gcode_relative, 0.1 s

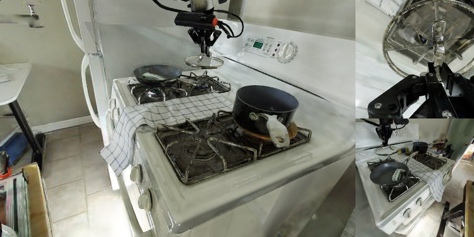R 794 204 178, 35 15 -93, -38 92 0, 16. Camera 224 -375 348, 52 67 -53, 81 -59 4

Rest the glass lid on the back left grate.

G91 G1 X4.3 Y4.1 Z-11.4 A-0.2 B-0.2 C-0.8 S0.4
